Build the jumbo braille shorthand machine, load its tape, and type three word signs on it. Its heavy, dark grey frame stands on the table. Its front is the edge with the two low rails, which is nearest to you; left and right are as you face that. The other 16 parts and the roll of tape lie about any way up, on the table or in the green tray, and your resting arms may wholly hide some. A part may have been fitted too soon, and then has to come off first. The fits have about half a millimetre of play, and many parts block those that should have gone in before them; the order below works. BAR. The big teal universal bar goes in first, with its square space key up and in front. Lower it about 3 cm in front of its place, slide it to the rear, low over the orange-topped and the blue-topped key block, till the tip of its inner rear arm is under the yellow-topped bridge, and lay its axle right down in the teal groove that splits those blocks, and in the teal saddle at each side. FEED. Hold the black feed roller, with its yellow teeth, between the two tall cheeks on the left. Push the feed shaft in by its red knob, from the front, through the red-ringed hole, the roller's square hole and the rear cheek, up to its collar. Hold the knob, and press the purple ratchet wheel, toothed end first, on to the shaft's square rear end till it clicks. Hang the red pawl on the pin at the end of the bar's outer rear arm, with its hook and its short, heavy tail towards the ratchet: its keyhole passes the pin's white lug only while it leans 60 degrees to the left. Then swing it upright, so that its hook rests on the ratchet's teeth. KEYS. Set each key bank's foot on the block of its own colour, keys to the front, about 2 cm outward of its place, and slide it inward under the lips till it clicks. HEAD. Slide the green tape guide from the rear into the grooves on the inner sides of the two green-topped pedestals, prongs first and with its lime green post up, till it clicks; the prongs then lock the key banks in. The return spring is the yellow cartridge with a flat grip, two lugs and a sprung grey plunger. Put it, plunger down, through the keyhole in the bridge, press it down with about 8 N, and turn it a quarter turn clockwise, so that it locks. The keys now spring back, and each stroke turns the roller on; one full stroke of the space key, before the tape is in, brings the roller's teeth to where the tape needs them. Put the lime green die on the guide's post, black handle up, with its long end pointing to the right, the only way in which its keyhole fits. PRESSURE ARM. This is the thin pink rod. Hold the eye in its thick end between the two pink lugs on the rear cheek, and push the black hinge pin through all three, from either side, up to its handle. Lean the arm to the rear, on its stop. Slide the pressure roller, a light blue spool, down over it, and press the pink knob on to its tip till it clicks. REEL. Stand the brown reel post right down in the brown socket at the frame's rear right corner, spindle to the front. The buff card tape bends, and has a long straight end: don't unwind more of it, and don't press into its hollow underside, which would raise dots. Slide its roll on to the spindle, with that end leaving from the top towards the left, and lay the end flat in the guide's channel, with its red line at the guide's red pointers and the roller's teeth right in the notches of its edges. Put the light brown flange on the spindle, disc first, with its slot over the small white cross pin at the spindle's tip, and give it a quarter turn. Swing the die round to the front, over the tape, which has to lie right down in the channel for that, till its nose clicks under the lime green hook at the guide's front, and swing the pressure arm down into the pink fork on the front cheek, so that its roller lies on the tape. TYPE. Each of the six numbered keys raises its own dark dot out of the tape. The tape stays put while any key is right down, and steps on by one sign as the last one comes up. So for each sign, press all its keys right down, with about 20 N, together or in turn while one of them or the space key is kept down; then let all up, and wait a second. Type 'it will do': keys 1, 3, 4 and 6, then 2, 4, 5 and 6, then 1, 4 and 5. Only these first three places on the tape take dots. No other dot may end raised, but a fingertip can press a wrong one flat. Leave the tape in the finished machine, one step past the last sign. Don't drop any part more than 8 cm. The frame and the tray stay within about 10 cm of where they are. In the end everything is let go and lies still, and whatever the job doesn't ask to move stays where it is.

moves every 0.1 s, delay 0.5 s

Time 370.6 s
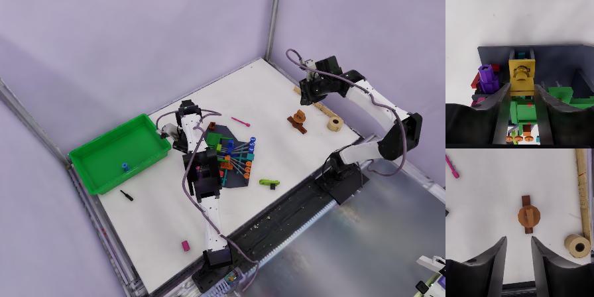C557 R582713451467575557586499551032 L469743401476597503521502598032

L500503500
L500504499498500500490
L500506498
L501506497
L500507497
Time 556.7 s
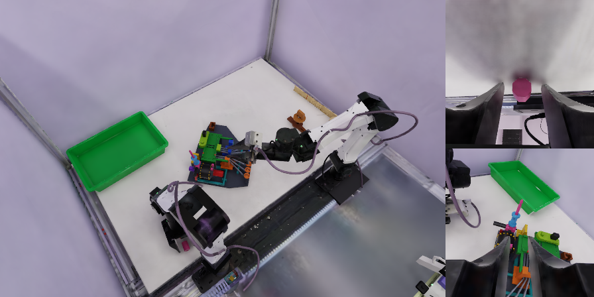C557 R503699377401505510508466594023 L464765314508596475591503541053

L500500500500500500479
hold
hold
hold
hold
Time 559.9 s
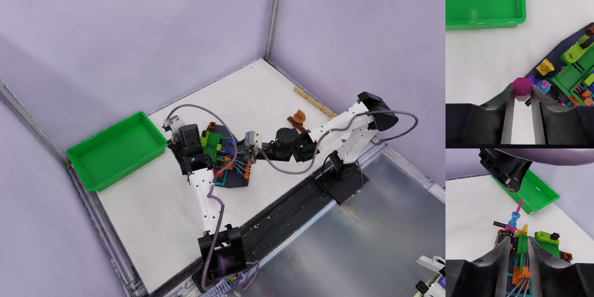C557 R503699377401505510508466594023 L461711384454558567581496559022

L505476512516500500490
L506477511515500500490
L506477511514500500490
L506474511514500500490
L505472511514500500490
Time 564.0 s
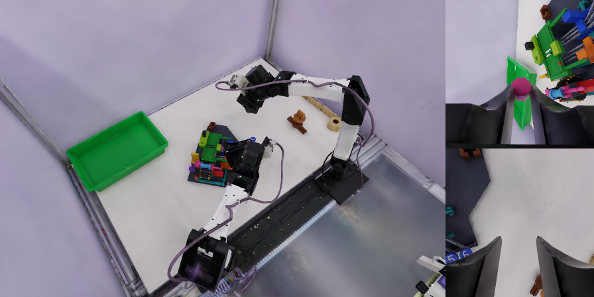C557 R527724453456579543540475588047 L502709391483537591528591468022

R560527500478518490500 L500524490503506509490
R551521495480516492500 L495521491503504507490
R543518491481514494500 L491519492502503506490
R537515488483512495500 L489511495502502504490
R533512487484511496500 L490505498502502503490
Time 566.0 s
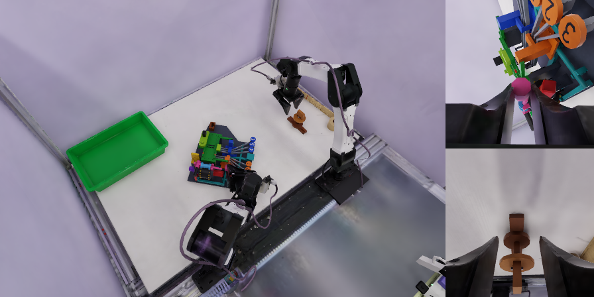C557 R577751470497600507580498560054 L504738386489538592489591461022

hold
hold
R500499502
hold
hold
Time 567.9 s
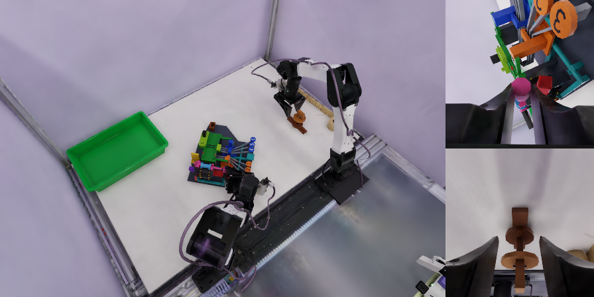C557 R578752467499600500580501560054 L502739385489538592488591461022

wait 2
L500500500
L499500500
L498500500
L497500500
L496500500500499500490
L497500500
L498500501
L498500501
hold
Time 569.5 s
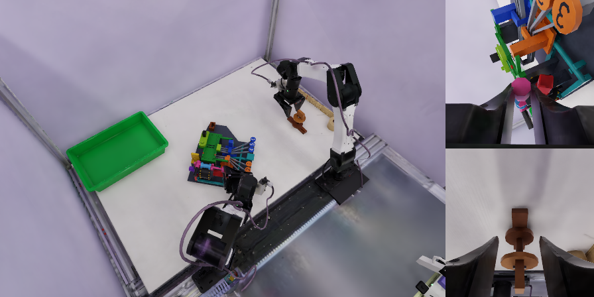C557 R578752467499600501580501560054 L500739385489538592488591461022

L500501501499500500490
L500500501
hold
L500499501
L501499500500500501490
hold
L500499499
L500500500
L500500500500500500490
L499500501
L498500501
L496500501500498500490
L493500502
L494500501
L495500501
L498500501
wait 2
L498500501
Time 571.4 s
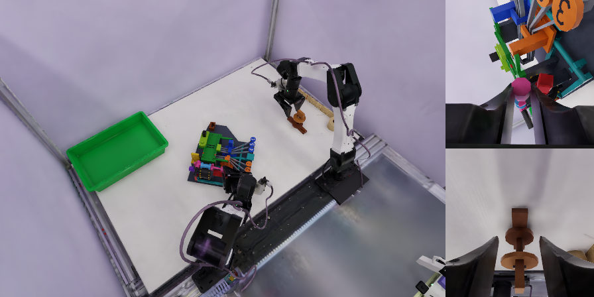C557 R578752467499600501580501560054 L500739385489538592488591461022

L497500500500501500490
L495499501
L495499501500502500490
L494498501
L494498501
L492498501
L493498501
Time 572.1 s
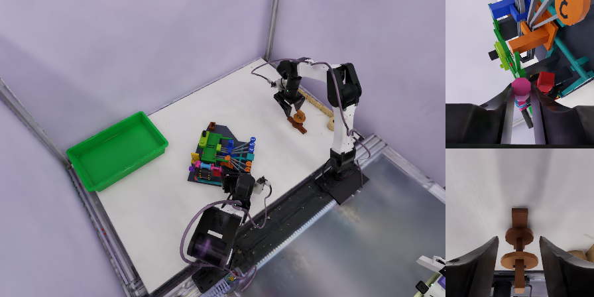C557 R578752467499600501580501560054 L498739386488538592489591461022

L489498499501499501490
L487497498501496502490
L485496496502494502490
L482496495502491503490
L482496495502491503490
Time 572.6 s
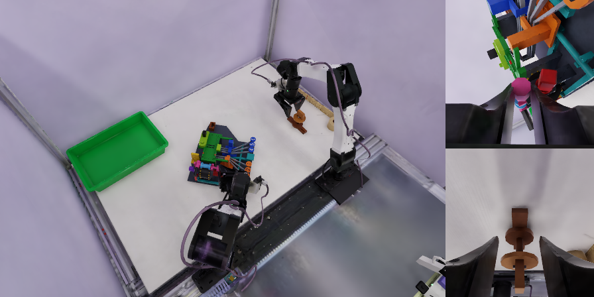C557 R578752467499600501580501560054 L495739387489538592488591461022

L482496496501492503490
L483496496501492503490
L483496496501492502490
L490497497501495501490
L497498498501498500490
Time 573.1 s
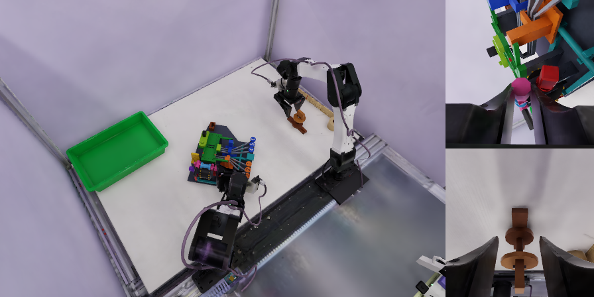C557 R578752467499600501580501560054 L494739387489538592488591461022

L502499499500501500490
L505500500500502499490
L505500500
L504500500
L504500500
L504500500
L504500500
L504500500
L504500500
L504500500
L504500500
L503500500
L503500500
L502500499
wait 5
L499499500500500498490
L498497500500500496490
L498495500499500493490
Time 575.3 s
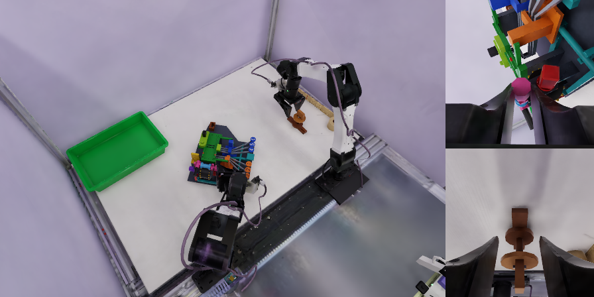C557 R578752467499600501580501560054 L494738387489537592488591461022

L499493500499500491490
L498492500497500488490
L498490500497500486490
L498489501495500483490
L499488503495500480490
L498486503494500478490
L497485503494500476490
L497484503494500476490
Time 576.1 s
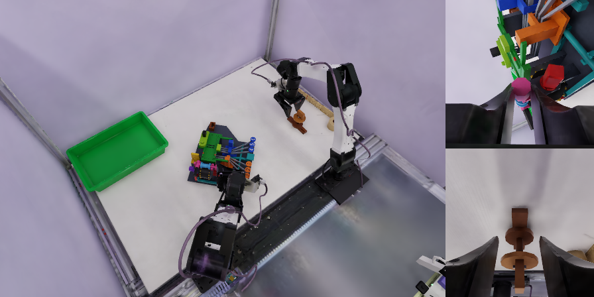C557 R578752467499600501580501560054 L494736386494537593495593462022

L497484502494500475490
L496485502494500475490
L495485502494501475490
L494485502494501475490
L494486502494501475490
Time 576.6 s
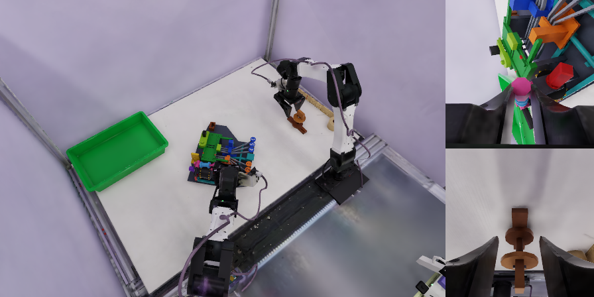C557 R578752467499600501580501560054 L493731386503541591517590459022

L493486502494500475490
L492487502494500475490
L491488502493500474490
L491488503493501474490
L490489504493501474490
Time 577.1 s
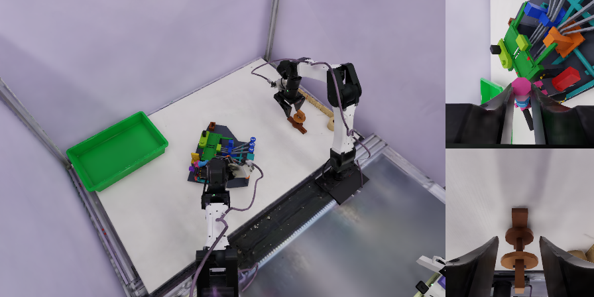C557 R578752467499600501580501560054 L491726387515542590542579456022

L490490503494501475490
L489491503494501475490
L488491503494501475490
L488492504493501474490
L487493504493501474490
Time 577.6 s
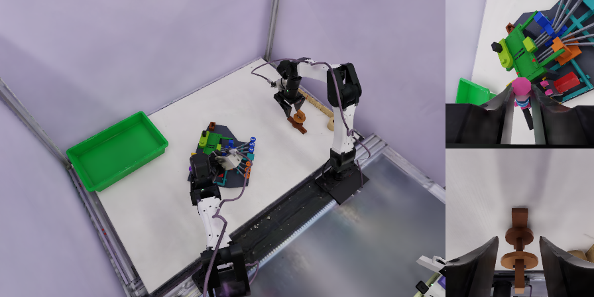C557 R578752467499600501580501560054 L486721388526539588564562454022

L487494503493500475490
L487495503493500475490
L487496503494500477490
L488497503494501478490
L489498503495501480490
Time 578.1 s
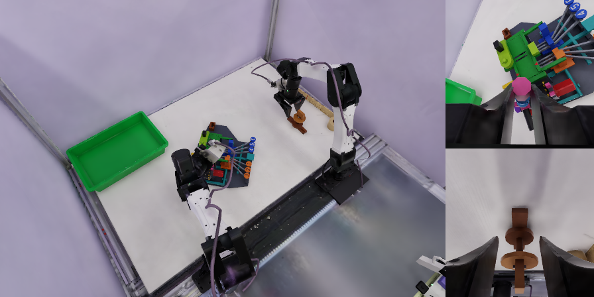C557 R578752467499600501580501560054 L482719389535534587579539453022

L490498503495501482490
L491499502496501483490
L491499502496501484490
L492499502496501485490
L493500502496501486490
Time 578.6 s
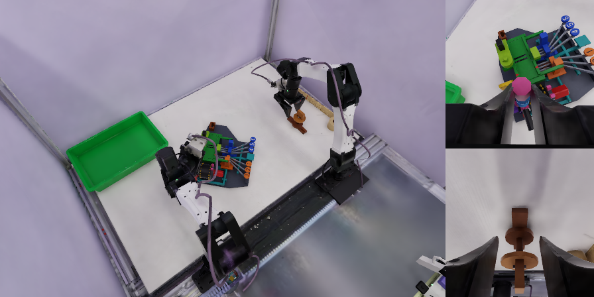C557 R578752467499600501580501560054 L477717390542529586587515453022

L493500502496501487490
L493500502497501488490
L493500502497501489490
L494500501497501490490
L495500501497501491490
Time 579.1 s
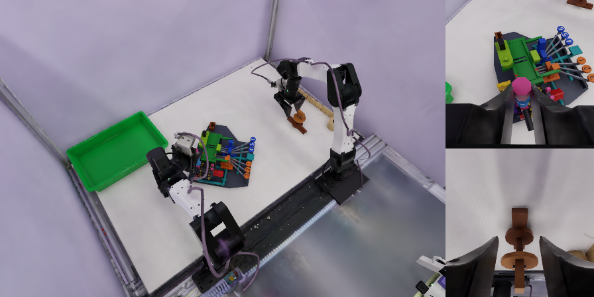C557 R578752467499600501580501560054 L474717390545525586589499454022

L495500501497501491490
L494501502497501491490
L494501502497502491490
L494501501498502493490
L496500501498502494490
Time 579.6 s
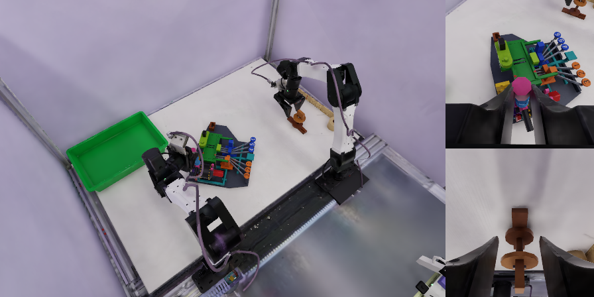C557 R578752467499600501580501560054 L472717391547522586588490455022

L497500500498501496490
L498500501498501496490
L498500501499501497490
L498500500499501497490
hold
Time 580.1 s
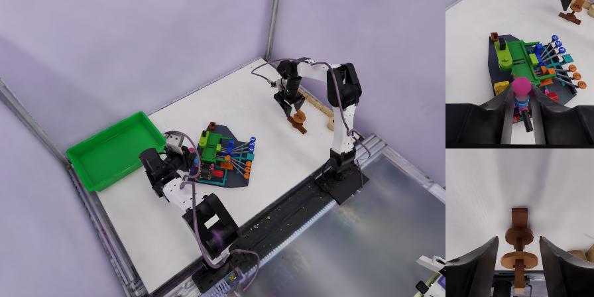C557 R578752467499600501580501560054 L471717391548520586588483455022

hold
hold
hold
hold
hold
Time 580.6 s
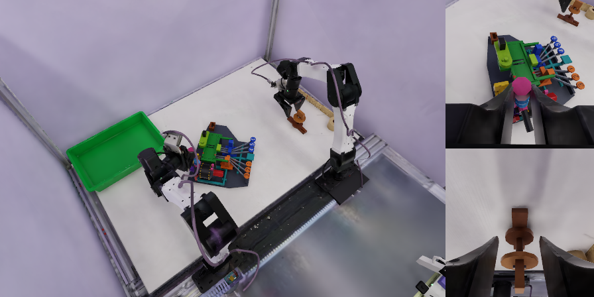C557 R578752467499600501580501560054 L470718391549519585587481455022

R500506500
R501513499
R501520499
R500525501
R499526504
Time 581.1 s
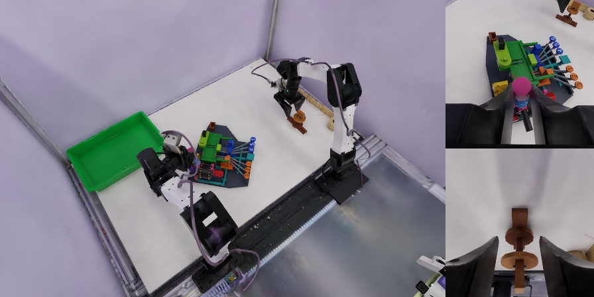C557 R578752467499600501580501560054 L470718391549519585586480454022

R498527505
R498526505
R499524504
R499520503
R500516502
R500513501
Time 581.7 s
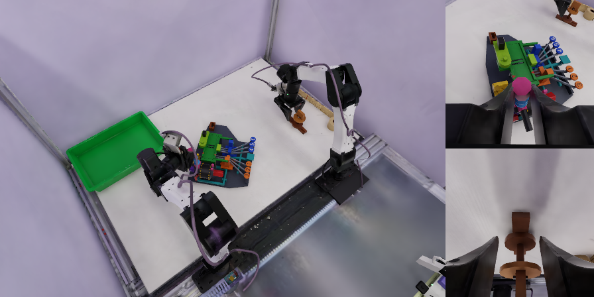C557 R579756465499600500580501560054 L470718391549519585586480454022

R500512500
R501512499
R501511499
R501507499
R500502500
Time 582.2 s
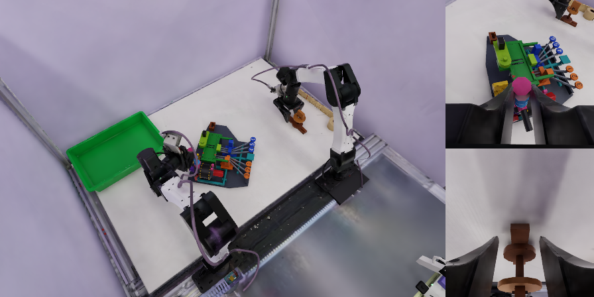C557 R578760467498600502580500560054 L470718391549519585586480454022

hold
hold
R500501500499500500460
R500501500499500500460
R500501500499500500460
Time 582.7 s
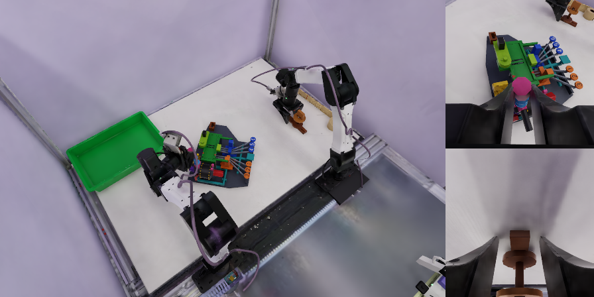C557 R578763467499600501580501560054 L470718391549519585586480454022

R500501500499500500477
R500501500499500500477
R500501501500500500477
hold
hold
hold
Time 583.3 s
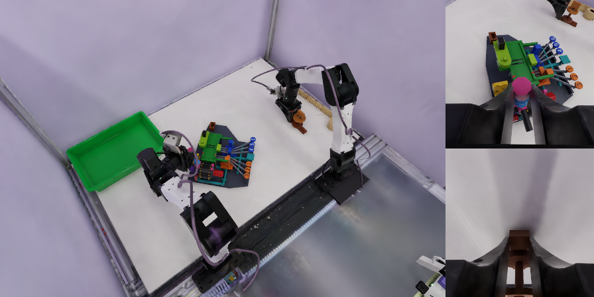C557 R579763467499600500580501560024 L470718391549519585586480454022

hold
R500495500 L500500500500500500522
R501488500 L500500499500500500522
R501478499 L498500496500500500522
R501467500500500499490 L496499493
R497455501501499500490 L494498487
R493446502503498501490 L493496481501502502500
R482443505510494503490 L491493476502503502500
R473441508517491505490 L489490473502503502500
R452435510526486510490 L492492476502503501500
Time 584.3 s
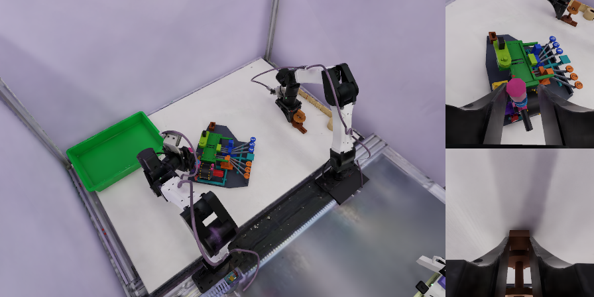C557 R579762467499600500580501560024 L470718391549519585587479455043

R435428515534483514490 L497495480501503500500
R423423516538482520490 L502499484501504500500
R417422516540483524490 L503500487500504500500
R415423512537485528490 L501499488501503500500
R414425508535486531490 L500500489501503499500
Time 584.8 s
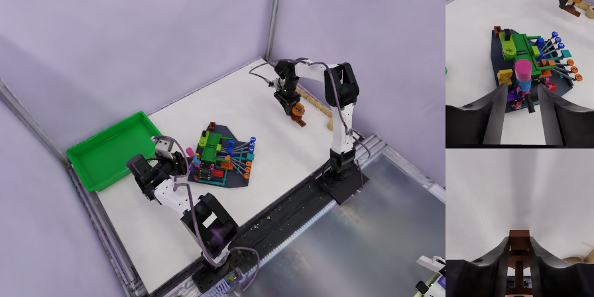C557 R574752469497600504578500563024 L464716384547520586588479457043

R412430502530486535490 L493499490501501500500
R410432498528486538490 L485496493502500502500
R408432494524485542490 L466489499503497508500
R406430491522484545490 L452483504505494512500
R411432488519484546490 L440478509505491515500
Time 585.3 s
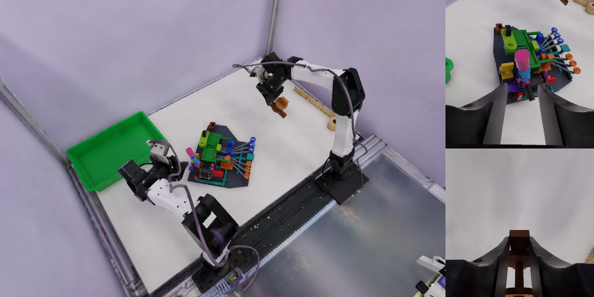C557 R546734470471590534562490578024 L461714379547521586588481456043

R417436486517484545490 L434477511504489516500
R425444482514484543490 L440485529501491513500
R430450480512483542490 L446494546499492509500
R437454474511481541490 L473515563495497501500
R443452469511480541490 L497530573493502495500
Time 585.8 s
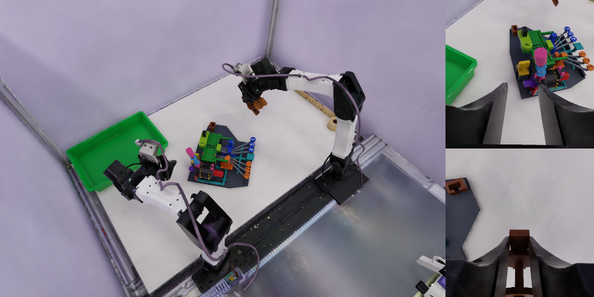C557 R518725467438566543550491586024 L449708379541522589591492460043

R453453466512480540490 L521539574492505491500
R460454465512481539490 L531540571492505490500
R472464472511486532490 L537539562492505490500
R482473480509491525490 L541537558493505492500
R489474486508494520490 L540533551494505494500
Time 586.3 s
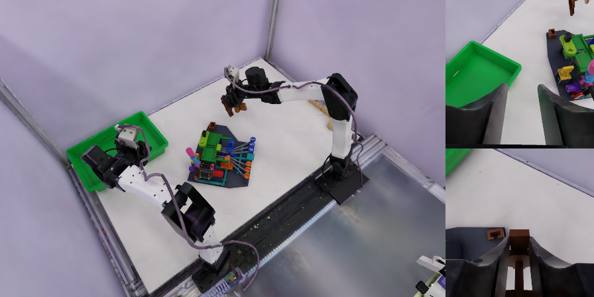C557 R496723461413536534536499593024 L430703391531524592594505467043

R493472490507496517490 L540531545494505495500
R493469491506497515490 L534527537495503496500
R494469492506497514490 L529523532496502496500
R494471492505498513490 L525521526497501497500
R494474493505498513490 L522519524497501498500
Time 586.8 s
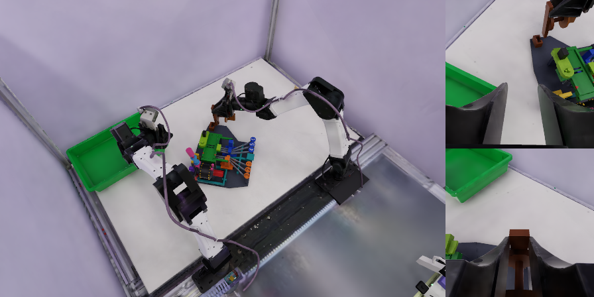C557 R487729453403515521521501598024 L446719415546529584589488456043

R494476493505498512490 L519517521498500498500
R494476493505498512490 L517515519498500499500
R494471493505498512490 L514513516498500499500
R494469493504498512490 L512512514
R494469494504498511490 L508510511
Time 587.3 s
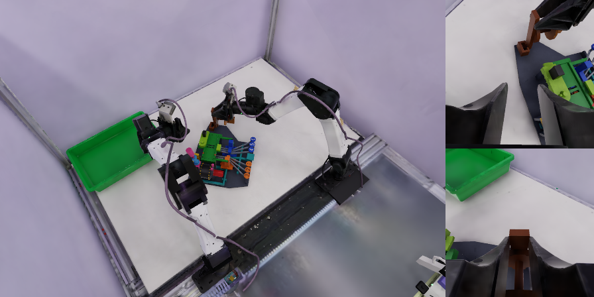C557 R487732453403511520520500598024 L459727426553531579585480451043

R494469494504498510490 L505508509
R494469493504498510490 L502507507
R494469493504498510490 L501507506
R495470494503498510490 L502507506
R495470494503498510490 L502508506
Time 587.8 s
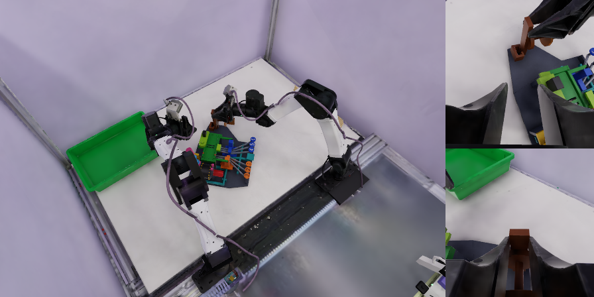C557 R487735452402509520520500598024 L466731430556532577583476450043

R494471495504498509490 L502507505
R494472495504498508490 L502506504
R495475496504499507490 L501503502
R497478498503499506490
R498481500503500505490
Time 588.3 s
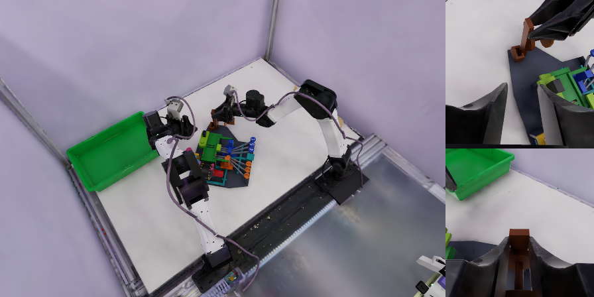C557 R487735452402508520520500598024 L466731431555532577583476450043

R500485502502500503490
R500486502502500503490
R500487502502500503490
R500490503
R501500504
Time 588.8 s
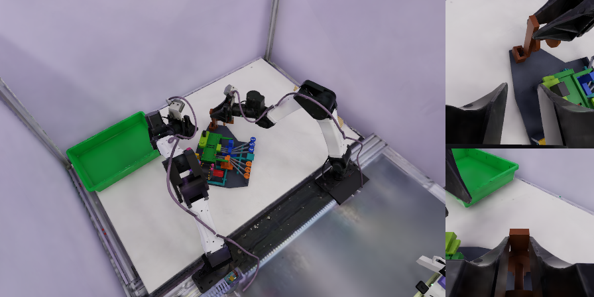C557 R485732450402503518518500598024 L467733433555532577584476451043

R502515505498502495490
R502523505496502493490
R502523505496502493490
R502522505497502493490
R502519505497502494490
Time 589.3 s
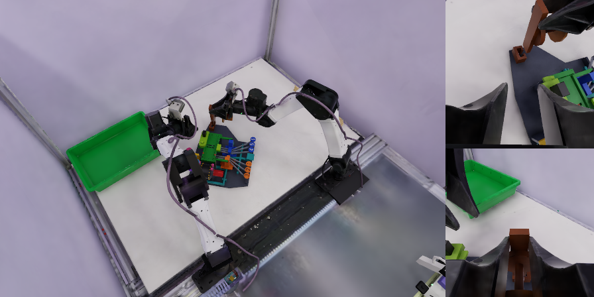C557 R485723450402494516517497599024 L467733433555532577584476451043

R501516504498501495490
R501511504499501497490
R500508504
R500506502
R500503502
